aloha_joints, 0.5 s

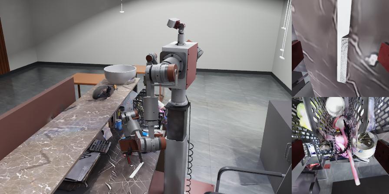R joints 125 -73 -83 -103 15 139 -4, 394 -430 295, 2 -1 -100, 0 -100 1, 84. L joints -83 -75 141 -112 -15 112 -143, 185 338 62, -32 13 -94, 95 -1 -33, 84. Camera -429 1654 1043, 36 -87 -34, -93 -38 0
[-1.442, -1.301, 2.465, -1.950, -0.256, 1.958, -2.503, 1.00, 2.188, -1.269, -1.452, -1.805, 0.266, 2.427, -0.070, 1.00]

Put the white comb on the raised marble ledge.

[-1.388, -1.260, 2.468, -1.995, -0.194, 1.882, -2.507, 0.92, 2.182, -1.268, -1.451, -1.811, 0.268, 2.427, -0.070, 1.00]
